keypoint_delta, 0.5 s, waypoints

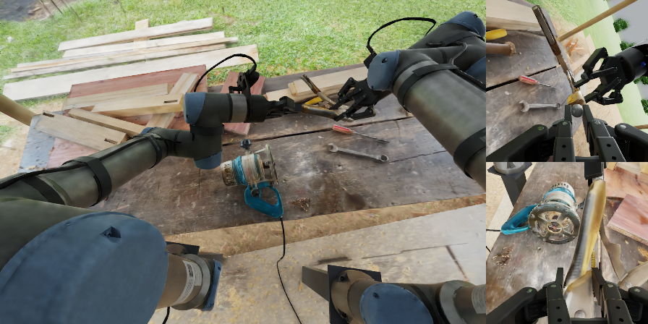R 243 538 401, -70 70 -14, -25 -5 97, 33. L 114 493 392, 89 38 24, 44 -84 -32, 14. Camera 784, -8 91 41, 100 9 0

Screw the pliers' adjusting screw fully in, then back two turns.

R500500500492498532508502468 L501500499493515500505483503
